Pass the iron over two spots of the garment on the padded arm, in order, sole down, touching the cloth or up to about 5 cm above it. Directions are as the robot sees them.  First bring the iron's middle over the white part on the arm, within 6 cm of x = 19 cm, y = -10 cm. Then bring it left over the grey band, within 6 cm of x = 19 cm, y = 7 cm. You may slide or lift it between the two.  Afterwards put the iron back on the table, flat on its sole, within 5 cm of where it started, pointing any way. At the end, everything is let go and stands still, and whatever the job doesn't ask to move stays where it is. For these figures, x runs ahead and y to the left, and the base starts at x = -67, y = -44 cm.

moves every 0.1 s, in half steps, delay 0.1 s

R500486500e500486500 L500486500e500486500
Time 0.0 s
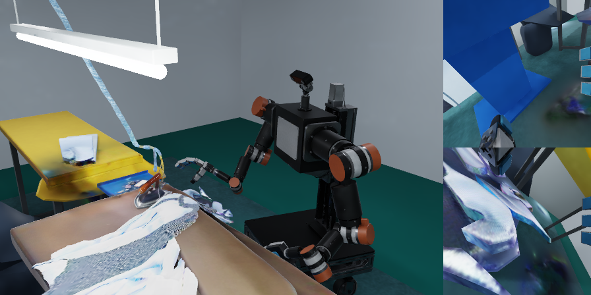C520 R451760822440572465547496412142e549729853 L547784609426538444442508581145e634735625 E500534

R500472500e500472500 L500472500e500472500
R500464500e500464500 L500464500e500464500
R500464500e500464500 L500464500e500464500
R500464500e500464500 L500464500e500464500
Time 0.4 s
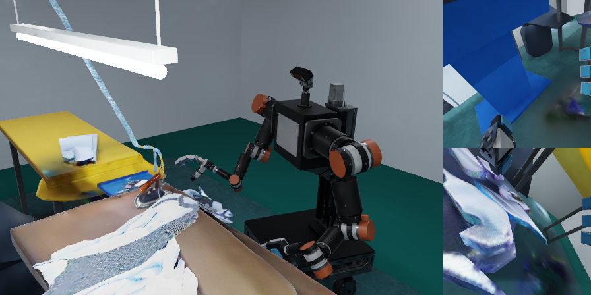C520 R451754821440572465547496412142e549724853 L547778609426538444442508581144e634730625 E500534

R500464500e500466500 L500466500e500466500
R500464500e500466500 L500466500e500466500
R500466500e500464500 L500464500e500464500
R500466500e500464500 L500464500e500464500
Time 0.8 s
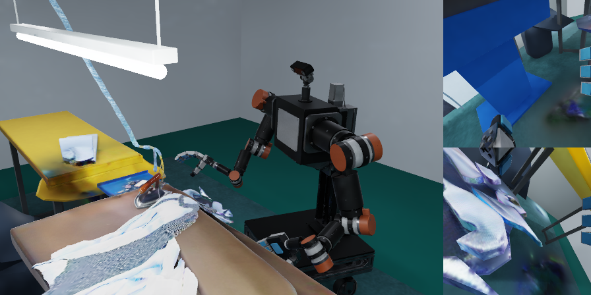C520 R451747822440572465547496412142e549717853 L547771609426538444442508581144e634723625 E500534

R500464500e500464500 L500464500e500464500
R500464500e500464500 L500464500e500464500
R500464500e500464500 L500464500e500464500
R500464500e500466500 L500466500e500466500
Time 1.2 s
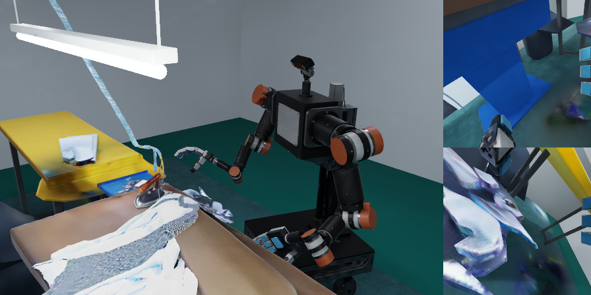C520 R451740822440572465547496412142e549710853 L547764609426538444442508581144e634716625 E500534

R500464500e500466500 L500466500e500466500
R500466500e500464500 L500464500e500464500
R500466500e500464500 L500464500e500464500
R500464500e500464500 L500464500e500464500
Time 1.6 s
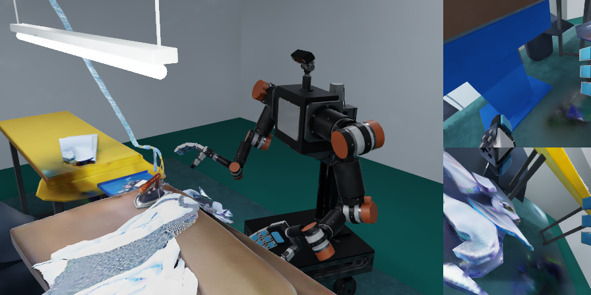C520 R451733822440572465547496412142e549703853 L547757609426538444442508581144e634709625 E500534

R500464500e500464500 L500464500e500464500
R500464500e500464500 L500464500e500464500
R498464499e500466500 L500466500e500466500
R498464499e500466500 L500466500e500466500
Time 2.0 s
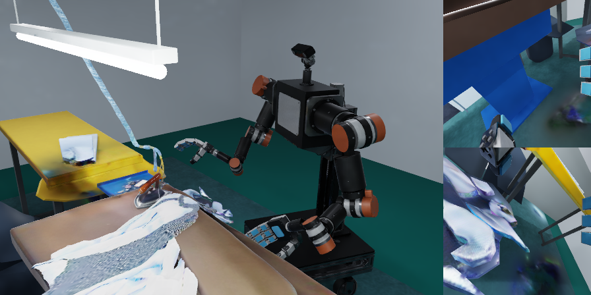C520 R451726822440572465547496412142e549696852 L547750609426538444442508581144e634702625 E500534

R500464500e500464500 L500464500e500464500
R500464500e500464500 L500464500e500464500
R500464500e500464500 L500464500e500464500
R500466500e500464500 L500464500e500464500
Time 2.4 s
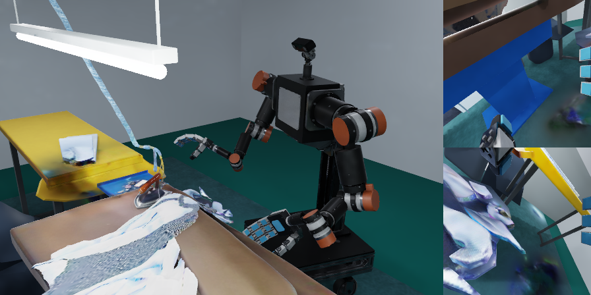C520 R451719822440572465547496412142e549689852 L547743609426538444442508581144e634695625 E500534

R500464500e500464500 L500464500e500464500
R500464500e500466500 L500466500e500466500
R500466500e500466500 L500468500e500466500
R500480500e500480500 L500480500e500480500
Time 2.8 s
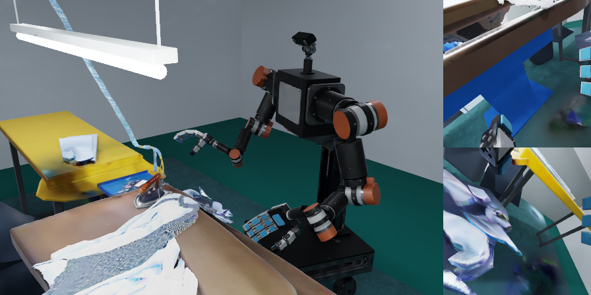C520 R451712822440572465547496412142e549683852 L547737609426538444442508581144e634689625 E500534

R500494500e500494500 L500492500e500494500
Re500500500 Le500500500
Re500500500 Le500500500
Re499500502 Le500500500
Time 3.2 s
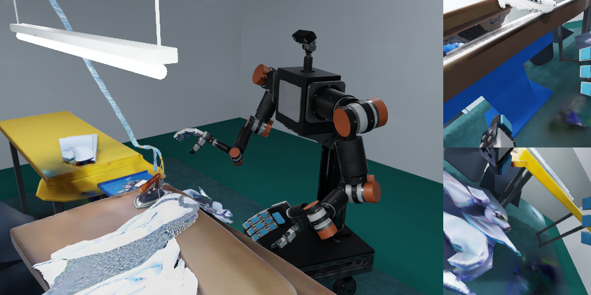C520 R451711822440572465547496412142e549681852 L547736609426538444442508581144e634687625 E500534

hold
hold
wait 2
L499488504503496497500
L498476508506494494500
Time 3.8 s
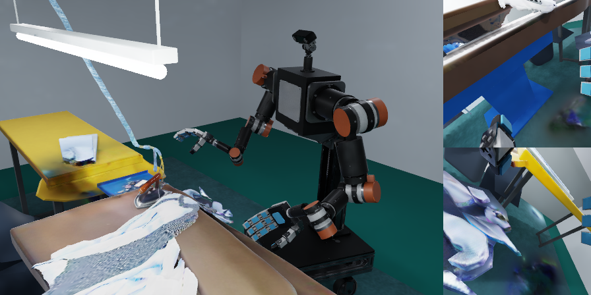C520 R451711821440572465547496412142e549681852 L547735610428540444441508581144e632687626 E500534

L494450519514486488493
L491426527521478481493
L485402533526474477493
L483388539530470474490
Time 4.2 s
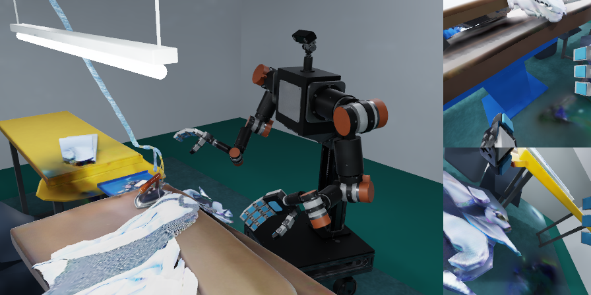C520 R451711821441572465547496412142e549681852 L547720616445560441430506571127e623685628 E500534

L479384537529470476489
L477384539531468476490e416468500
L463390536528466478490e422462495
L457398534528466478491
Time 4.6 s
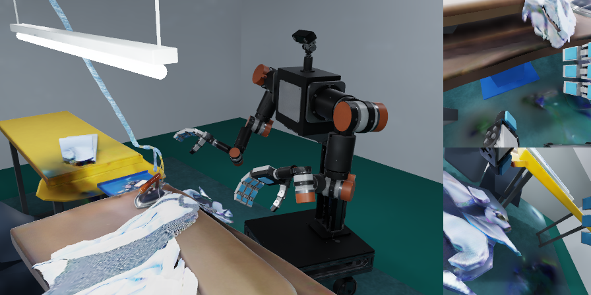C520 R451711821440572465547496412142e549681852 L542696625476582448415508552105e605678631 E500534

L441406531528464480490
L427414529527462481492
L414422527527458481490e438448509
L402432525526456483493e447450508
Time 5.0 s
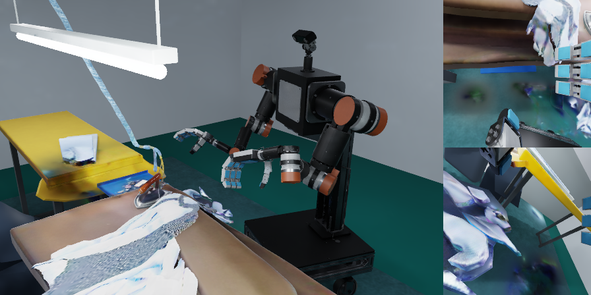C520 R451711821440572465547496412142e549681852 L527678631505594466404514525086e588667635 E500534

L391448519521458486494
L383456517519458487495
L381460516518460489494
L377462515518460489500e461442504
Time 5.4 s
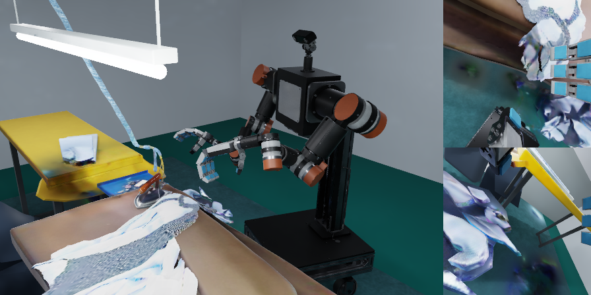C520 R451711821440572465547496412142e549681852 L502668635524596486403524495070e577655638 E500534

L382464514519460487500e465440493
L381468512517458487500
L397468513516466490492
L414470512513472492492
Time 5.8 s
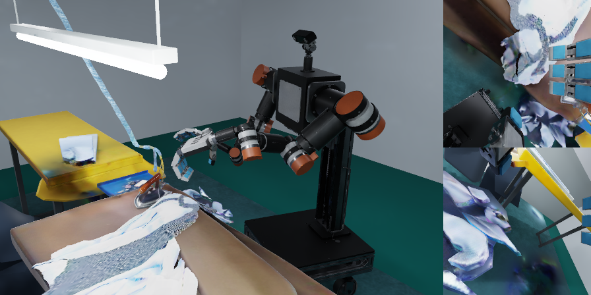C520 R451711822440572465547496412142e549681852 L476662638534593509411535470062e570641639 E500534

L441480506508480494500e485454476
L465486505505490497500e493474470
L486498498
hold
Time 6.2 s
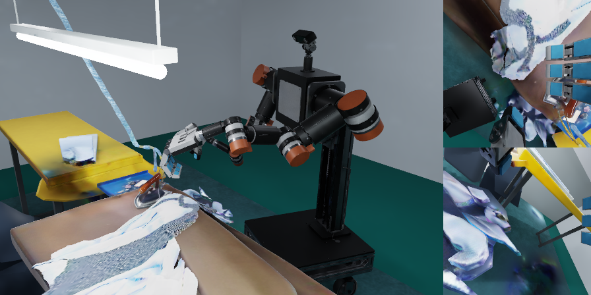C520 R451711822440572465547496412142e549681853 L467659639536592518416540463058e566633636 E500534

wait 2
B503503494
B506505488
B509508483
B512510480
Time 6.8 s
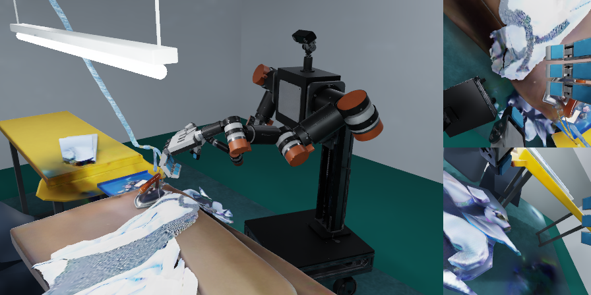C520 R451711823440572465546496411142e550681852 L466659639536592517416540464058e564632636 E500534

B512511478
B513512477
B513512476
B513512476
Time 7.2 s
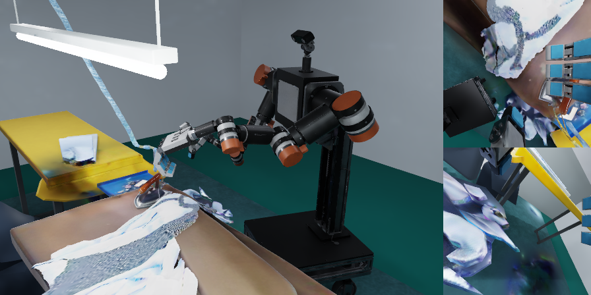C520 R452711826439572468543496410142e552681852 L460659642537592516414540467058e558632635 E500534

B513512476
B513512476
B512512476
B512512476
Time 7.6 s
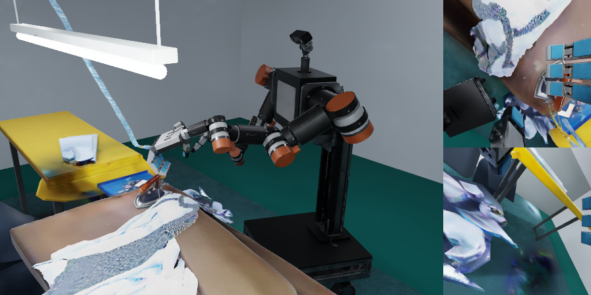C520 R453711829438572470539496408142e554681851 L453659645537592514413540471058e552632634 E500534

B512512476
B512512476
B513512476
B513512476
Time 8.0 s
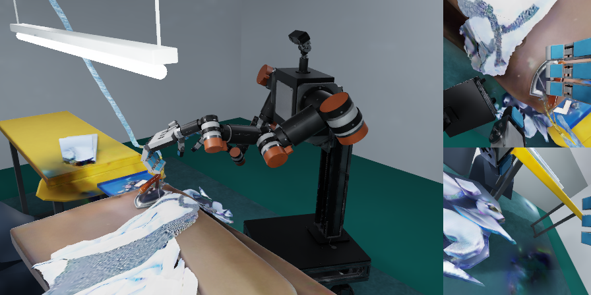C520 R454711832436572473535496407142e556681850 L447659649538592513412540474058e545632634 E500534

B513512476
B513512476
B512512476
B512512476
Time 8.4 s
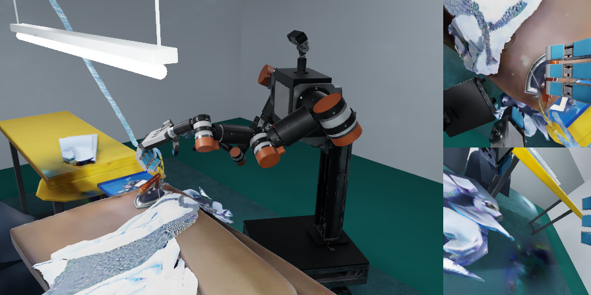C520 R456711836435572475532496405142e558681849 L441659652538592511411540478058e538632633 E500534

B512511476
B512511475
B513512475
B513512475
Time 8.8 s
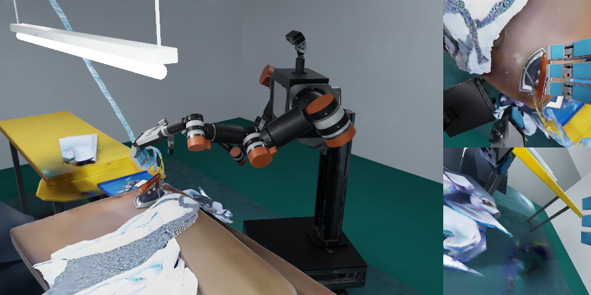C520 R457711839434572478528496404142e560681849 L435659657539592510410540481058e531632634 E500534

B513512476
B512512476
B512512476
B512512476
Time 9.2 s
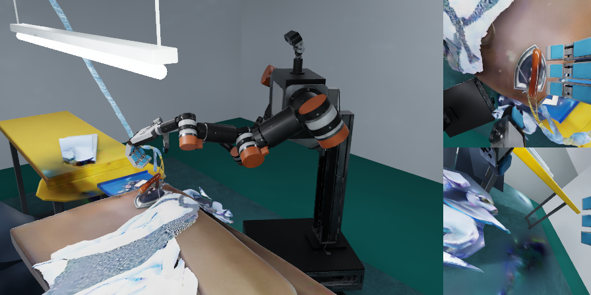C520 R459711842434572481524496403142e562681848 L429659661539592508410540485058e525632634 E500534

B509509482
B506507487
B503504492
hold
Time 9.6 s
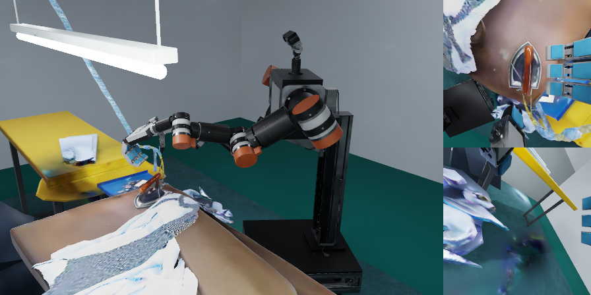C520 R461711845433572483521496402142e564681847 L426659665539592507409540488058e520632634 E500534

hold
hold
hold
hold
E690532
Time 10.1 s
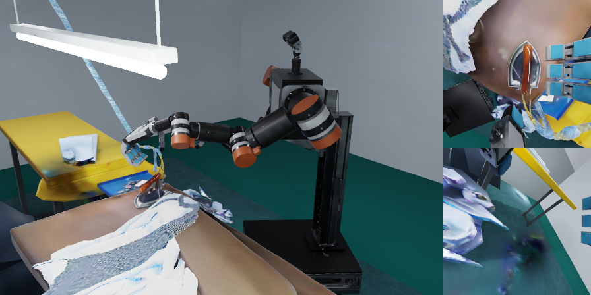C520 R461711845433572483520496402142e564681847 L425659665539592507409540488058e520632635 E509535

E690532
E646512
E576501
E520501
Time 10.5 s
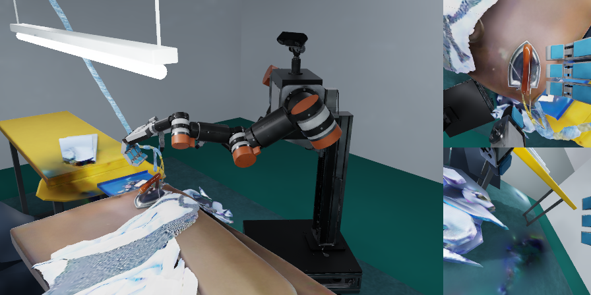C520 R461711845433572483520496402142e564681847 L425659665539592507409540488058e520632635 E535540

hold
hold
L499510502
L499522504
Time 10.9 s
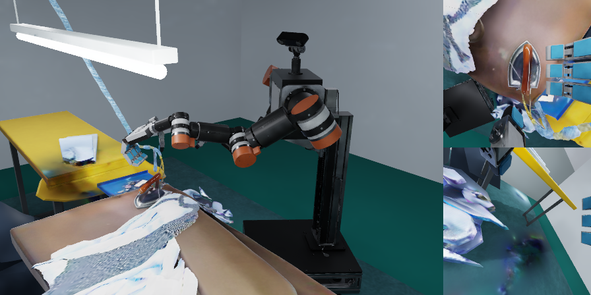C520 R461711845433572483520496402142e564681847 L425659665539592507409540488058e520633635 E538540

L497548510
L494568513
L496574515e507526485
L494574516501498498500e505522481
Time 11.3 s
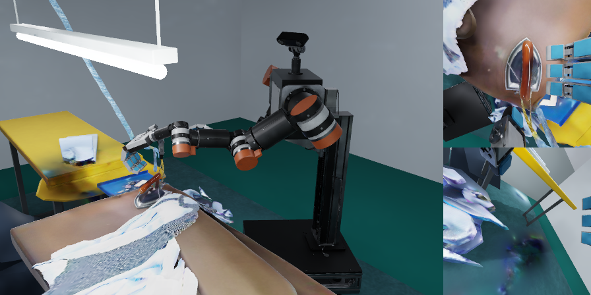C520 R461711845433572483520496402142e564681847 L424672668539592507409539488059e521637635 E538540

L496556507
L501532506
L500514503
hold
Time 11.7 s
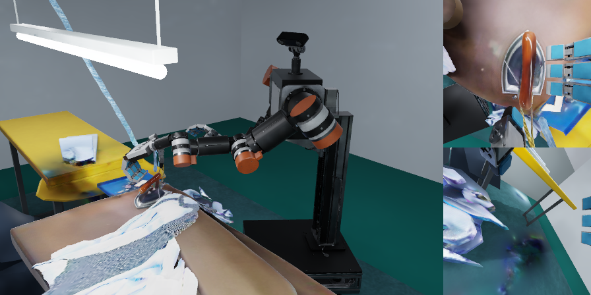C520 R461711845433572483520496402142e564681847 L423680669539592507409540487059e522639633 E538540

hold
hold
L500512500
L500524500
L504542501
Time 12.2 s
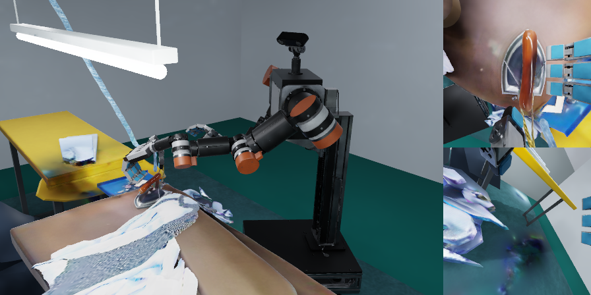C520 R461711845433572483520496402142e564681847 L423683669539592507409540487059e522640633 E538540

L504556501
L507558501501500498494e502508488
L507552501503500497494e500506487
Re499504504 L511532496500500497494
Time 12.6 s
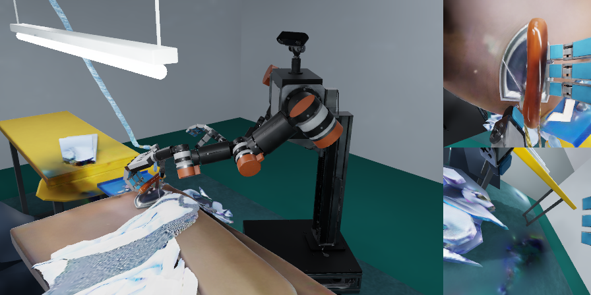C520 R461711845433572483520496402142e564681847 L424695669540591507409540488051e524644632 E538540

Re501508506 L517512496500500500494
R499504502 L519514492499502502491
L516510493500500500493
L516506493
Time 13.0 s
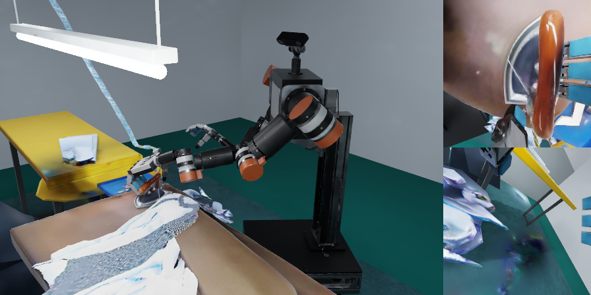C520 R461711845433572483520496402142e564681847 L428697668540591508409540488035e527649631 E538540

L518506494
L518504494
L518502494e511522483
L508504496e506512484
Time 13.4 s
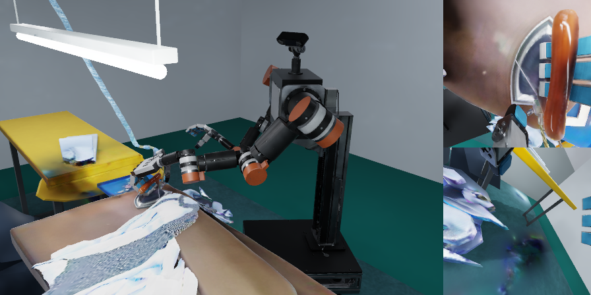C520 R461711845433572483520496402142e564681847 L431697667540591508409541488036e529653631 E538540

L501504496
hold
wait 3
L502496501500500500495
L503492500498500499495
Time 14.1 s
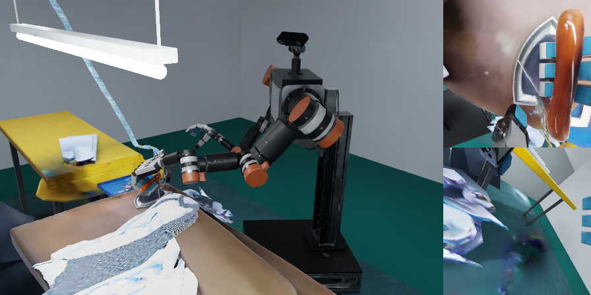C520 R461711845433572483520496402142e564681847 L432697666540591508409540488035e530654629 E538540

L500482500498500499494
L497468500
L496456502
L495452503
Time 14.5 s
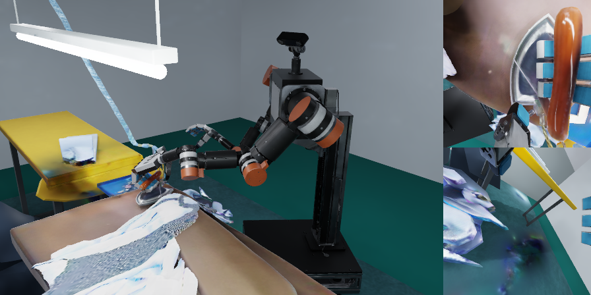C520 R461711845433572483520496402142e564681847 L432691666541591507410542488028e529653629 E538540

L492434504500500503495e483478489
L492414504e478468489
L490410500
L492412504
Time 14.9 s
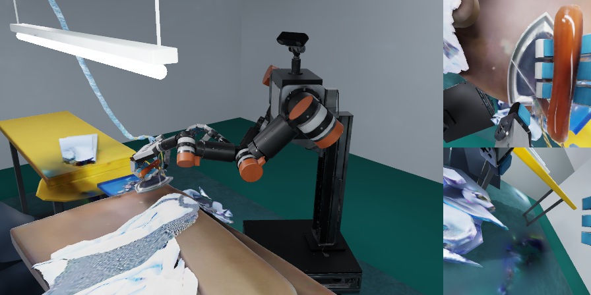C520 R461711845433572483520496402142e564681847 L431675667541591507410541488020e525648628 E538540

L495434503
L494456501
L497480500
L499494502
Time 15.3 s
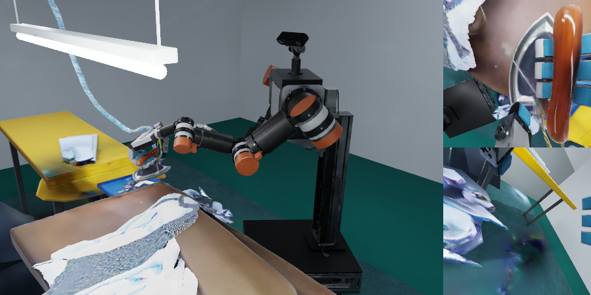C520 R461711845433572483520496402142e564681847 L430665667540591506409541488020e523642629 E538540

hold
hold
L502498491
L507498482
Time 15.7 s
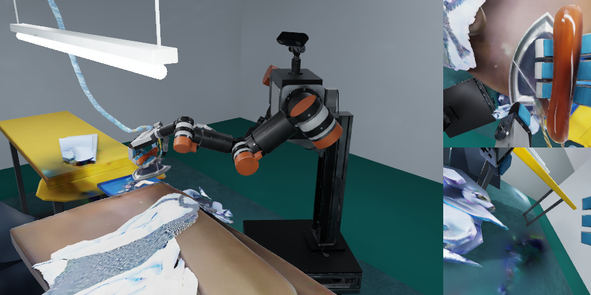C520 R461711845433572483520496402142e564681847 L430665667540591506409540488020e523643627 E538540

L516500459
L521500440
L528502419
L535500404e511530465
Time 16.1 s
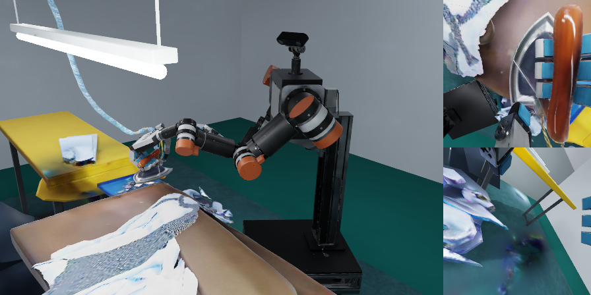C520 R461711846433572483520496402142e564681847 L435665655540591507409541488020e524647622 E538540

L537500401e511526465
L537500404
L536502400
L537502398
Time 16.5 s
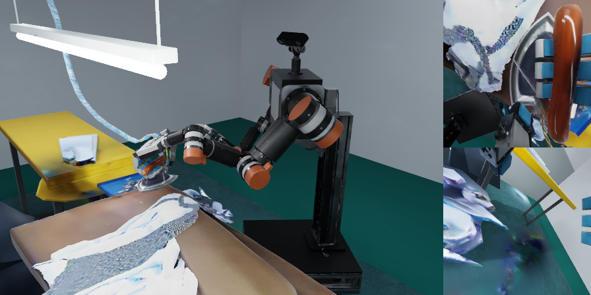C520 R461711845433572483520496402142e564681847 L443665633540591506409541488020e527653611 E538540

L537502401
L537500398
L536500400
L536500400e509498451
